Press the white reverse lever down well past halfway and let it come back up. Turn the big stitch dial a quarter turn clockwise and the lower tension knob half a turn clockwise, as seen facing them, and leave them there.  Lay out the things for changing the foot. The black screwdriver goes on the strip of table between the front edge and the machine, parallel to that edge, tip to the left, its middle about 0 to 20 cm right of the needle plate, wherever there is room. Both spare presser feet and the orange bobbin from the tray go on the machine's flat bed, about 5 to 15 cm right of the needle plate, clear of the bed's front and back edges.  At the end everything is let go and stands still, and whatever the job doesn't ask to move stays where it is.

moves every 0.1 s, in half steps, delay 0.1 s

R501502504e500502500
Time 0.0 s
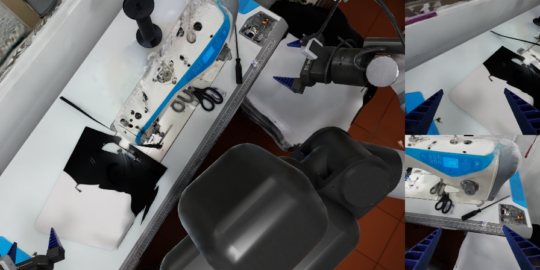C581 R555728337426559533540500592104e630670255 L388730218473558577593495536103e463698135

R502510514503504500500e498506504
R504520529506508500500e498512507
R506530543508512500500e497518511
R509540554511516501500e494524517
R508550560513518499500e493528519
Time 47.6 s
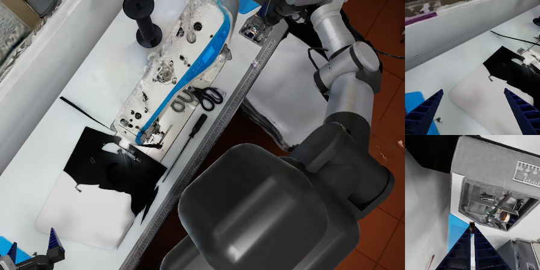C581 R549772396476594525469517406008e584690316 L388730218473558577593495536103e463698135

R494498497e504500499
R481498482497500506500e510504493
R459500461491500514500e516508488
R442500436485500519500e525510483
R429500410481498520500e532512476
R421500380473496521500e538514471
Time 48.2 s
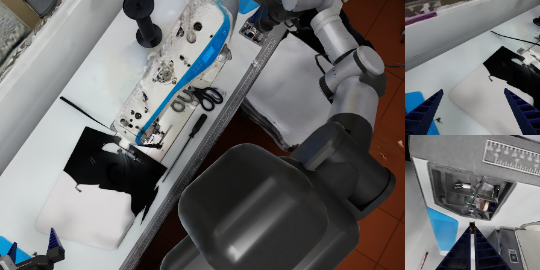C581 R539772386466592518467506406008e588691313 L388730218473558577593495536103e463698135

R417496351466496522500e541512468
R422490328459494523500e544508465
R430484310454492520500e543506464
R443476303451492517500e540504464
R453466305451492515500e540502464
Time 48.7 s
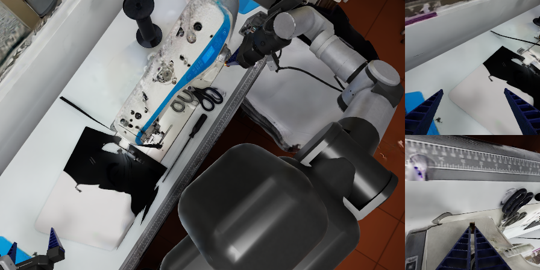C581 R519769345447584485472466410008e599693305 L388730218473558577593495536103e463698135

R468460319454494509500e536498468
R478458345461494508500e531496472
R489464381470494506500e524498479
R497478428481496503500e513498488
R499490472493498501500e504500496
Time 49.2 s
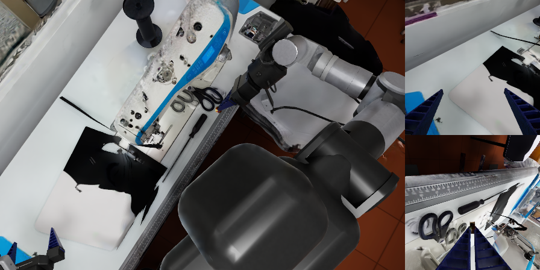C581 R513759307443569456480436426008e606693298 L388730218473558577593495536103e463698135

R499500493
hold
hold
hold
R477510499499504501500e489512499
R425538498500514503500e460538501
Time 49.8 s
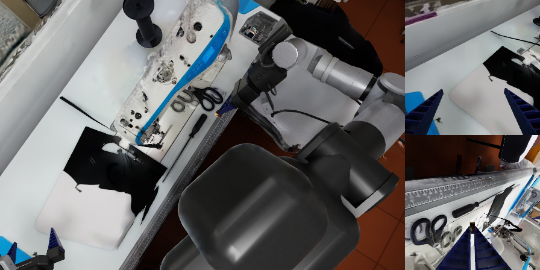C581 R511760305442568455479434428008e603696297 L388730218473558577593495536103e463698135

R365560488501520504500e426562502
R328556465501518507500e402570502
R330534452502512511500e401558501
R382514459501506510500e431534501
R453504481e469512501
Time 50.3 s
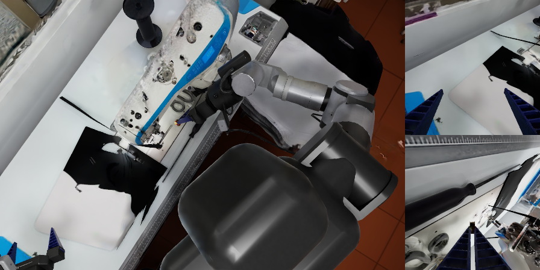C581 R477770299433565464473434430008e588707297 L388730218473558577593495536103e463698135

R493504498
hold
hold
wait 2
R494510497
R489518494
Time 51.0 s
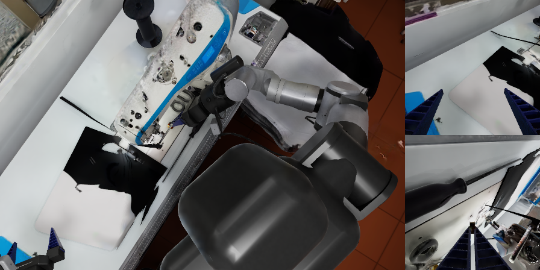C581 R474771297432564465473433430008e585709297 L388730218473558577593495536103e463698135

R489516494
R489514497
R490514495
R493510495
R496506498
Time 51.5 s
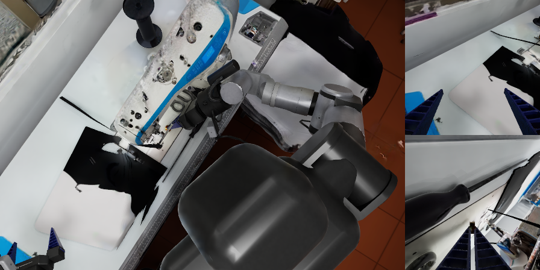C581 R471775296432564465473433431008e582710296 L388730218473558577593495536103e463698135

R496504501
R497502500500498500514
R500500500500498500510
R500500500500500500505
hold
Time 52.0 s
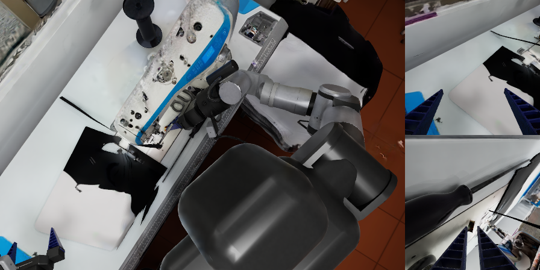C581 R471776296432564464474433430018e581711296 L388730218473558577593495536103e463698135

hold
hold
R504492502
R508486503
R512480508
R515478508
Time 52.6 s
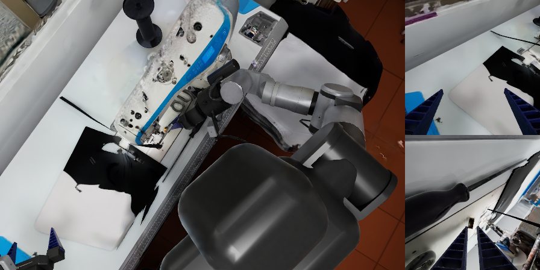C581 R472774296432564465473433430017e582710296 L388730218473558577593495536103e463698135

R515476508500500500506
R515476508500500500506
R510482508
R504492504
hold
